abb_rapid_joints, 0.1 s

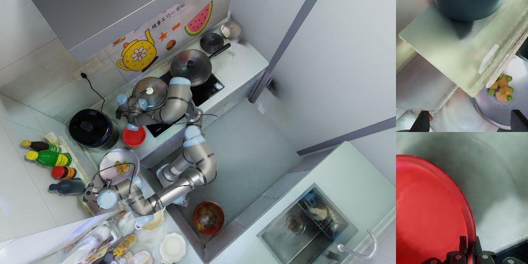R joints -83 -101 -118 -55 105 -11, 472 -214 80, -8 25 -97, 29 -92 -26, 9. L joints -45 -54 -109 -84 72 40, 376 283 432, 48 3 -87, 3 -100 -2, 87. Camera -124 130 1582, 6 -26 -96, -97 -24 0
T_ROB_R: MoveAbsJ [-82.9,-101.0,-118.3,-54.8,105.4,-11.0], vmax, fine, tool0;
T_ROB_R: g_MoveTo 8.7;
T_ROB_L: MoveAbsJ [-44.6,-54.1,-109.5,-84.4,72.5,40.1], vmax, fine, tool0;
T_ROB_L: g_MoveTo 87.1;

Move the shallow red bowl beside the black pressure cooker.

T_ROB_R: MoveAbsJ [-82.9,-101.4,-118.5,-54.3,105.4,-11.0], vmax, fine, tool0;
T_ROB_R: g_MoveTo 0.0;
